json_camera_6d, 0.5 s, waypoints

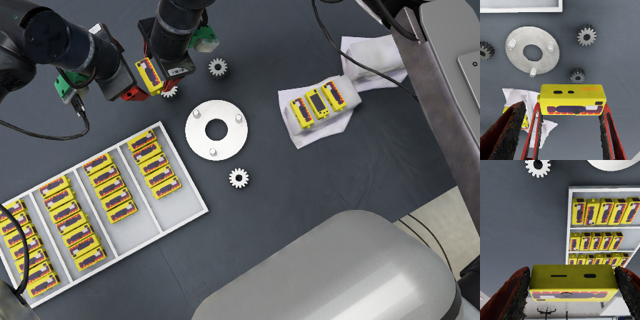R -146 -152 730, -36 37 86, 48 86 -17, 60. L -177 -147 703, 26 1 97, -49 -86 14, 86. Camera 919, 0 -18 -98
{"right": {"position": [-0.146, -0.152, 0.730], "rotation": [0.802, -0.353, 0.481, 0.479, 0.862, -0.168], "gripper": 0.060}, "left": {"position": [-0.177, -0.147, 0.703], "rotation": [-0.831, 0.513, 0.215, -0.495, -0.858, 0.138], "gripper": 0.086}}

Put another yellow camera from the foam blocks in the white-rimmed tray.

{"right": {"position": [-0.146, -0.152, 0.730], "rotation": [0.802, -0.353, 0.481, 0.479, 0.862, -0.168], "gripper": 0.047}, "left": {"position": [-0.163, -0.140, 0.729], "rotation": [-0.832, 0.508, 0.220, -0.484, -0.861, 0.156], "gripper": 0.087}}
